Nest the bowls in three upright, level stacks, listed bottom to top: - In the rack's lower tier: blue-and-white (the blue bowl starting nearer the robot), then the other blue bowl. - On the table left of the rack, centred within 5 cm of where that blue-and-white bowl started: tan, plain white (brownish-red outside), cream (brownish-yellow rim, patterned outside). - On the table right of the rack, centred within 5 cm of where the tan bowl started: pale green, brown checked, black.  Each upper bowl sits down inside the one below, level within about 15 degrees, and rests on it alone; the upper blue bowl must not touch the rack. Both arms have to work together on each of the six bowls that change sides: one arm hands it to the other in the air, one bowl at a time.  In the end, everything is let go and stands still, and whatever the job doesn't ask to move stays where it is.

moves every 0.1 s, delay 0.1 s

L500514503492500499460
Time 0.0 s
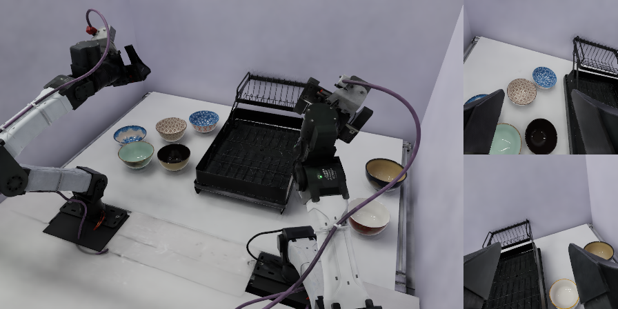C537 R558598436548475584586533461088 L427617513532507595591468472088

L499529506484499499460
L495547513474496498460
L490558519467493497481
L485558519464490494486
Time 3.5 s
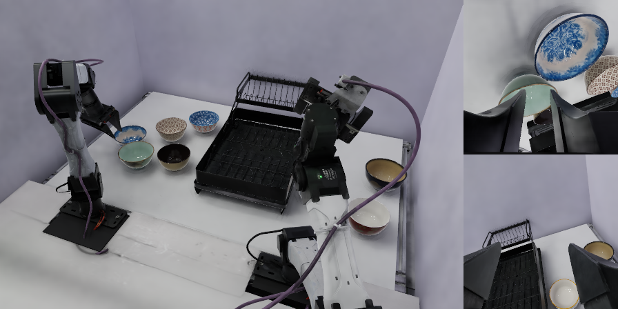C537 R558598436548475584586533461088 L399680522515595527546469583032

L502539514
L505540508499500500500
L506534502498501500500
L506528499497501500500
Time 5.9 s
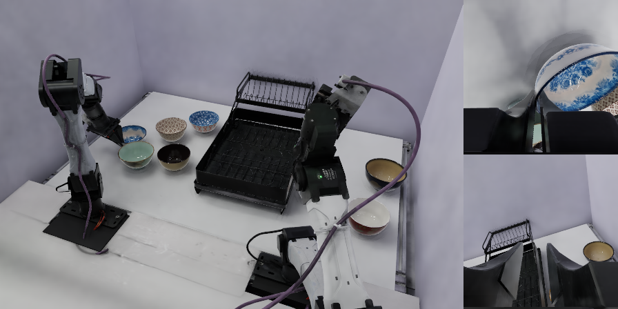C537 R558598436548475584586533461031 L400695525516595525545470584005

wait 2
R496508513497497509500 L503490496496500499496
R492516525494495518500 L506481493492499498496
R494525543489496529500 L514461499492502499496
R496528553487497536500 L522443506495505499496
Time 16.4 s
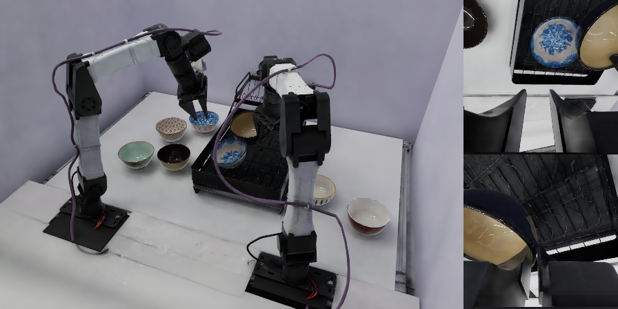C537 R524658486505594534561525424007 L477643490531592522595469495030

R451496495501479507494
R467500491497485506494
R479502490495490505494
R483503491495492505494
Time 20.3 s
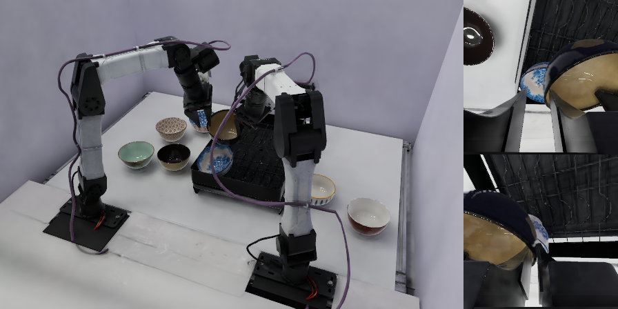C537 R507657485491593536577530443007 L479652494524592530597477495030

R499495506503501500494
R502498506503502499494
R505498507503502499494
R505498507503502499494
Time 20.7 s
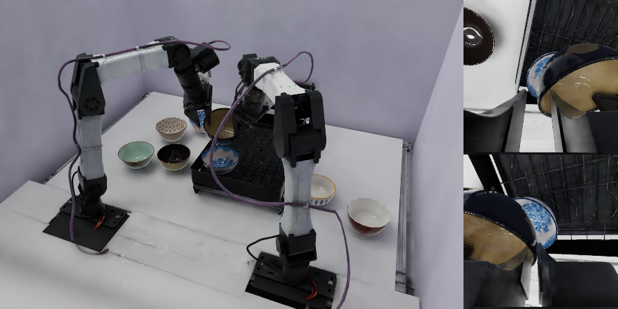C537 R505656485488593536577531445007 L479652494523592530597477495030

R505498506503502499494
R505498506503502499494
R504498506502502499494
R503499504
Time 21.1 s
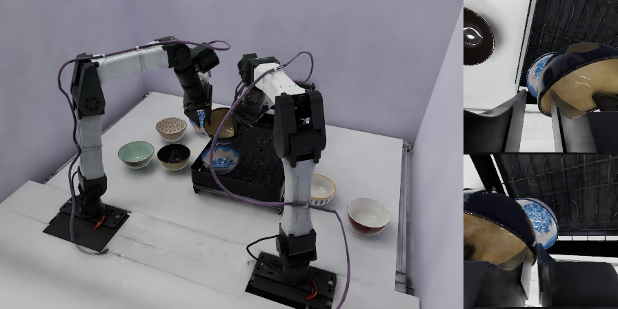C537 R505656486488592537577532445007 L479652494523592530597477495030

R502499502
R501500502
hold
hold
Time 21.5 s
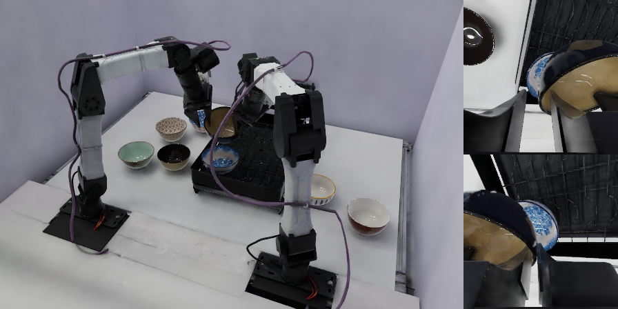C537 R506656486489592538577532445007 L479652494523592530597477495030

L500499500499500500470
L500499499499500500470
L500499499499500500481
L498500499499500500493
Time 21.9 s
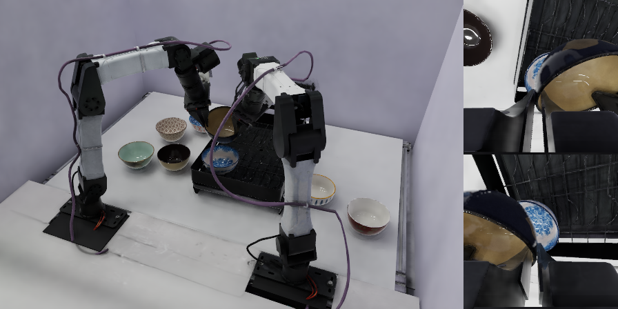C537 R506655487489592538578532446007 L480652494524592530597476494008

L498500499499500500493
L498500499499500500493
L498499499
L498499499
L498499499
L498499499
hold
R501501499500501500524
R501500499500501500524
R505491487496502499521
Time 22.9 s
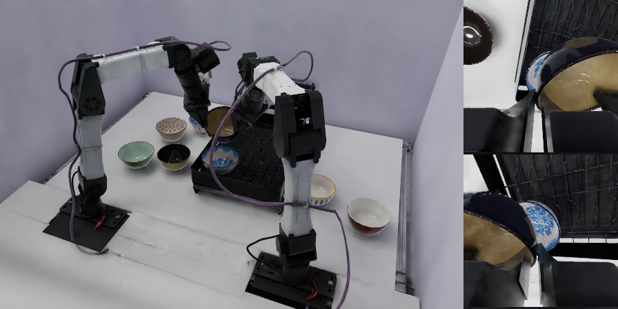C537 R505655487488592538577533446009 L479653493524593529597477494007

R508484470491501497500 L507497504502500497495
R519473461491510499500 L510496504503500496495
R530469456491518500500 L510496504503500496495
R544482454492529502500 L499495508502501496495
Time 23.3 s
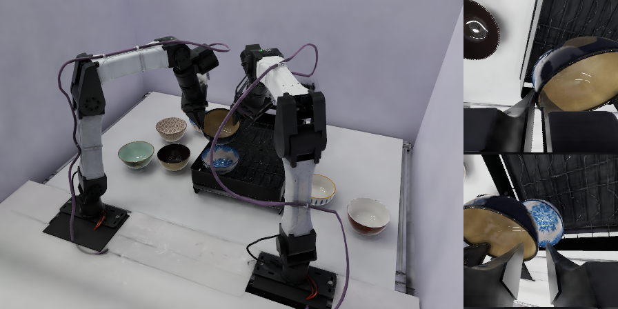C537 R507648486489591540571535439029 L477653493521594527598480495006

R554494457493536503500 L488495512501501496495
R557513454492539503500 L466499522499494496494
R556530451488538503500 L447499530497488496494
R554539450487536503500 L439499534497481494494
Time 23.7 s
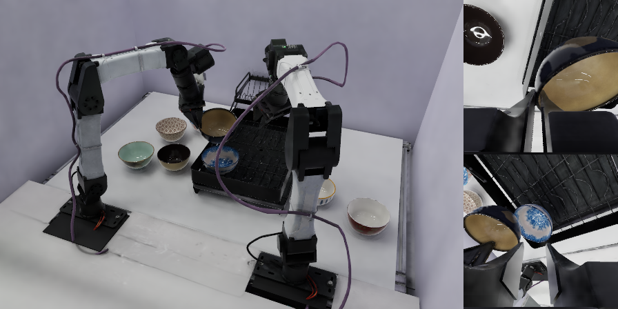C537 R524641477498590543541540418029 L472656497520594526598479500006

R554540451488534503500 L440500535496478493494
R555540450489533503500 L445506533495477493494
R555538451491532503500 L448511531494477493494
R555538453492532503500 L449514530494476493494
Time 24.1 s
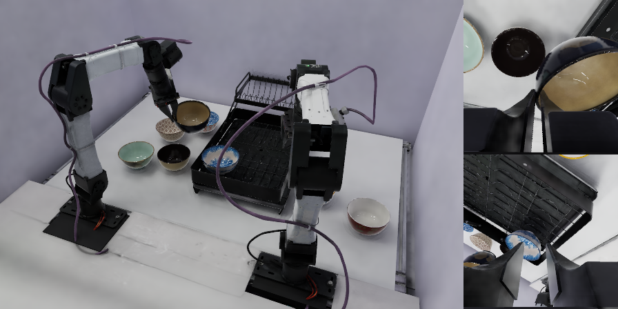C537 R542649464508593535503535406029 L451658510515595527593477528007

R553538454492532504500 L448514528494476492494
R550538456492533506500 L447512526496476491494
R548538457492533507500 L446512526496475490494
R544538457494534508500 L445515523497476490494
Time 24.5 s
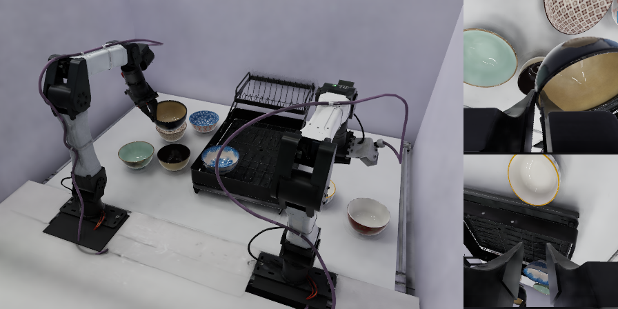C537 R563657451519594528463533413029 L431665521512596524581477555007

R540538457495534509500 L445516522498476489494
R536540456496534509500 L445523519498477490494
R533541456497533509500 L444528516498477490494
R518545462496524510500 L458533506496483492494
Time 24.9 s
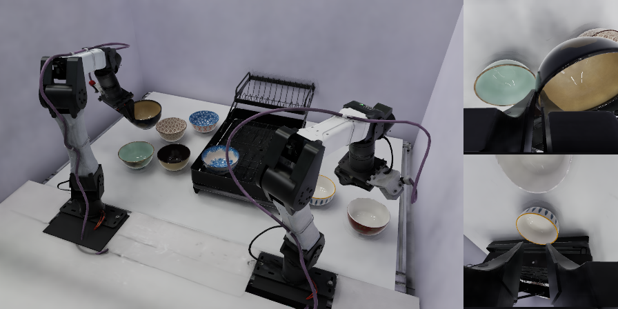C537 R581665438524596517428529437029 L410671528511596525560473576007

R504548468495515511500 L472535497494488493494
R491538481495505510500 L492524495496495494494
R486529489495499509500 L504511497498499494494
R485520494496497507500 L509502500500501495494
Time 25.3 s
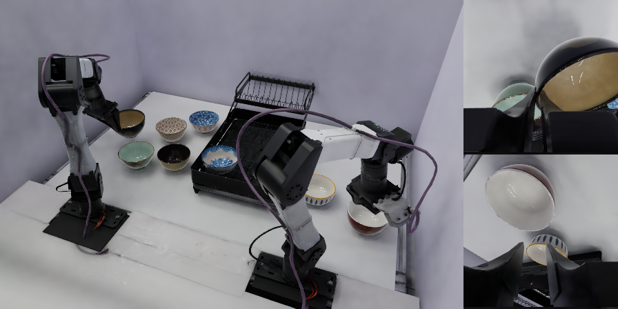C537 R588673429523597512415526455029 L399680527509597522547476585007

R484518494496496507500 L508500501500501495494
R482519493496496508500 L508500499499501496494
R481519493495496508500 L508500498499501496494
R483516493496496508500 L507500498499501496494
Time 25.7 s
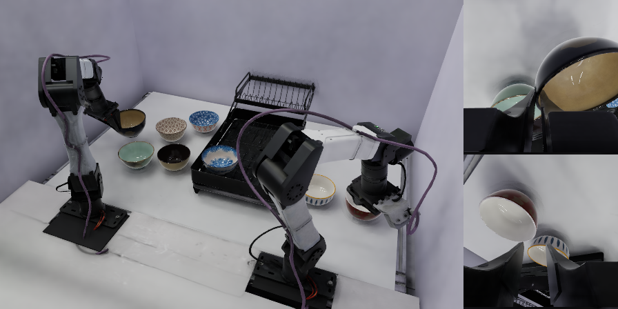C537 R589673430524596512415527455029 L399680528511597523547475585007

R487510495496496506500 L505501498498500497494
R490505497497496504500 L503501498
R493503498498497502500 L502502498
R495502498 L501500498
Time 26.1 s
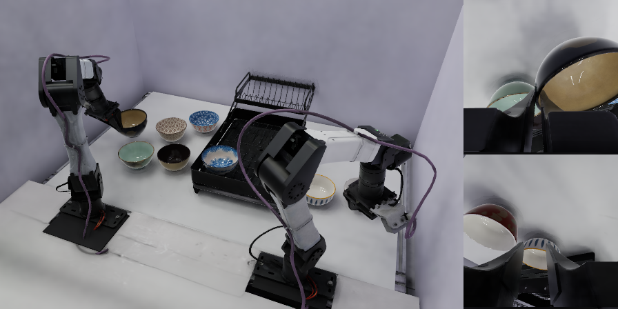C537 R585677428518598509414520453029 L401680528514596523546474585007

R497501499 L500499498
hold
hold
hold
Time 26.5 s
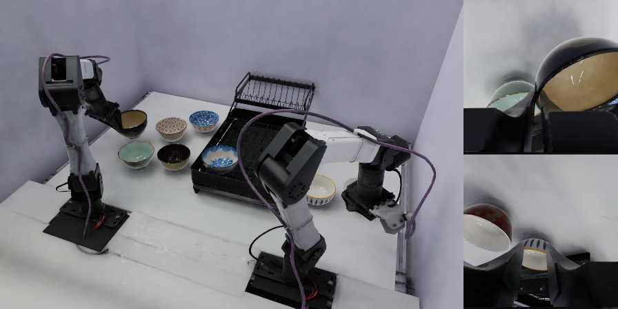C537 R584678428516598509415519451029 L401681527514597521546475585007

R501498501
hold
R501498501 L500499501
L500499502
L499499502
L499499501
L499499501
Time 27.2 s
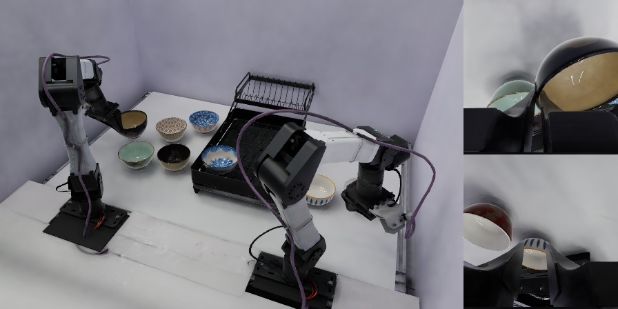C537 R584678428517598509415519451029 L401681527514597521546475585007

L500499501
R505498511501504500500 L497506503501500504494
R508497521501507499500 L494513505500499507494
R511495536501506499500 L494521505499499508494
R517492547501506498500 L496529504498500508494
R525492554503505495500 L498531498496500506494
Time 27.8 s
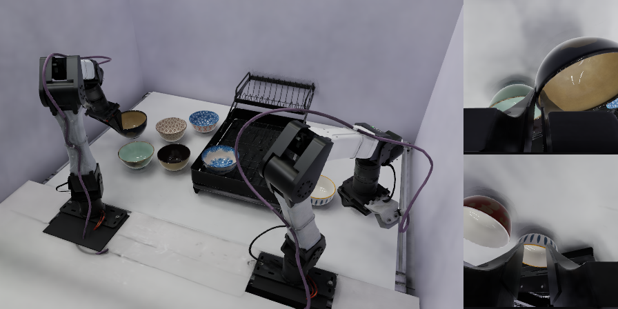C537 R582678434514599509415516451029 L400682529511597522546476585007

R528494557504504493500 L499529493495500504494
R529509547504503492500 L498520493496500503494
R530520539504502492500 L498513495
R527531523503502493500 L498509497
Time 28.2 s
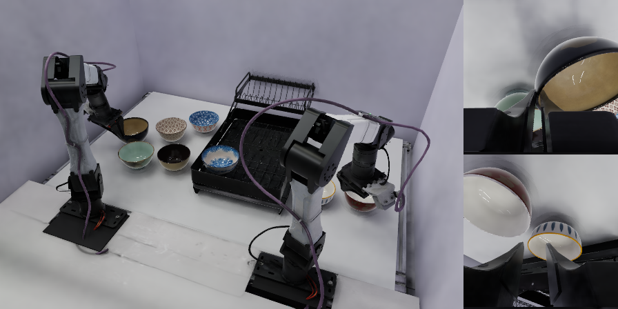C537 R586679450515598511415518450029 L401688528509598518547480586007

R522536513501502495500 L498509497
R512536502498502498500 L498509496
R507532497496502500500 L498509496
R507521497497502499500 L498508496
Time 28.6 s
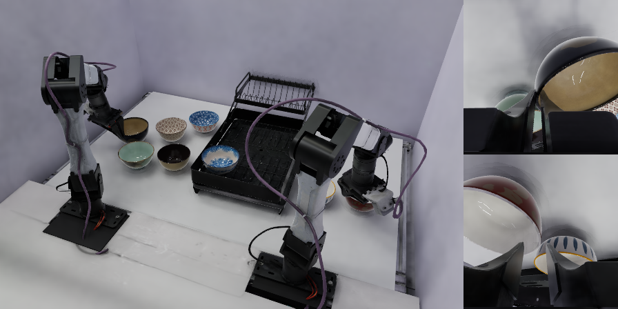C537 R589688453515598512416519450029 L401688528509598519547479586007

R508512497498502498500 L499506497
R508507498499502497500 L499503498
R508506497499502497500
R507506497498502498500
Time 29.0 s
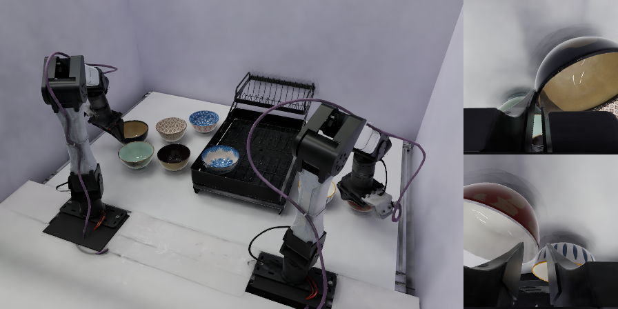C537 R589692453515598511415518450029 L400690527507598517548482586007

R507505496498502498500
R506504497
R505504497
R503503498
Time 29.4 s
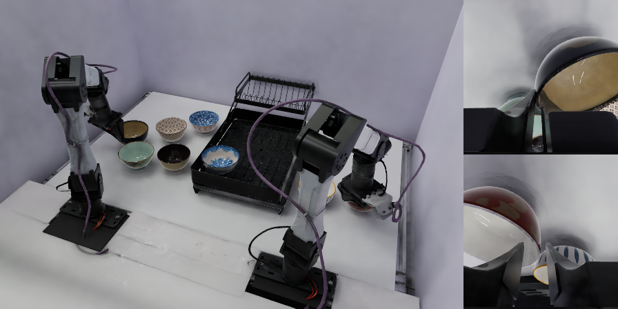C537 R590693453516598510415519450029 L400690527507598517548482586007

R501502498
hold
hold
hold
R499500500500500500470 L500500500500500499525
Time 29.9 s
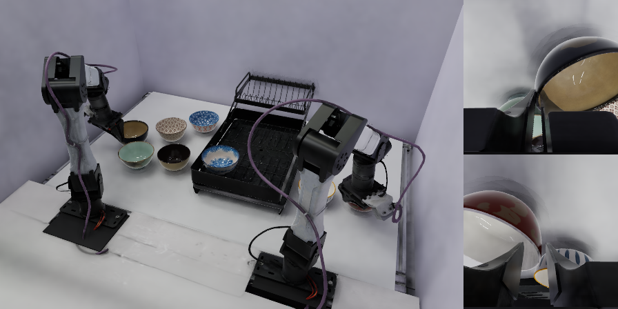C537 R590693453517598509415519451029 L400690527507598517548482586007

R500500500500500500470 L500500500500500499525
R500500500500500500482 L500500500500500499522
R500499500500500500494 L499500498
R500499500500500500494 L499500498
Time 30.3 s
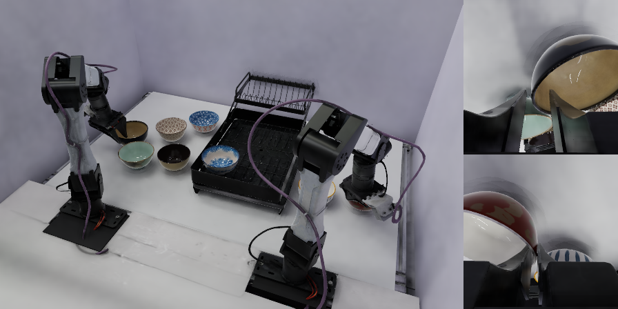C537 R590694453517598509415519451007 L401690528508598518548480586030

R500499500500500500494 L499500497
R500499500 L499500497
R492488495497498503494 L500490487496500500500
R485476489494496506494 L500480477492501500500
R476456499494487505494 L504461476494503501500
R470438512496477502494 L507443480498505502500
R464427530501468497494 L523442486504512503500
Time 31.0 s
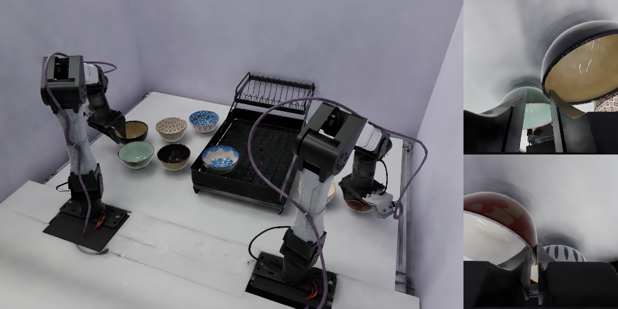C537 R587690450511599502416511447006 L401685523509599513548485587030

R459425539505462494494 L538450487506518504500
R453433535506460494494 L551464481504522504500
R449440530505459494494 L552472477502523505500
R447447527505459494494 L549473476503521505500
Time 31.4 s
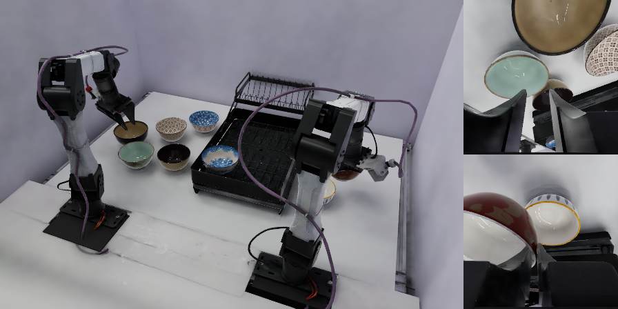C537 R576672463513599509440515422006 L414671519511598518562479575030

R445449527506458494494 L548471477505519505500
R444454528507457494494 L548469477506518504500
R443459527508456494494 L549469478506517504500
R442468528508456494494 L549469479506517503500
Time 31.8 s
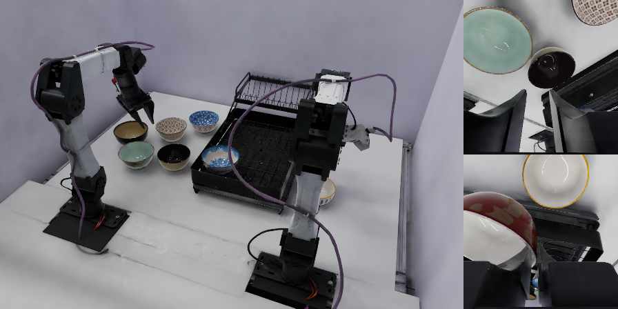C537 R559660471513598518477520405006 L432663511513597519580478556030

R440475528507455495494 L549470479505517503500
R438480528508455495494 L548471480505517503500
R437481529509455495494 L549475481505518503500
R435484528511455496494 L549479480504519504500
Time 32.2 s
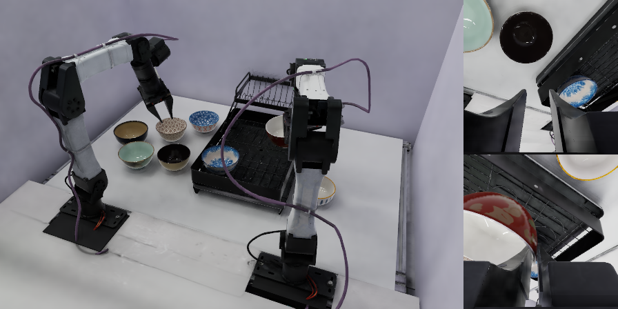C537 R541656478509597524520522404006 L450653503519596522590474535030

R433484530513455496494 L549480479505520504500
R431488529513457497494 L549480477505520503500
R428490528514458498494 L548480476506520502500
R437491524512466501494 L541484480506517501500
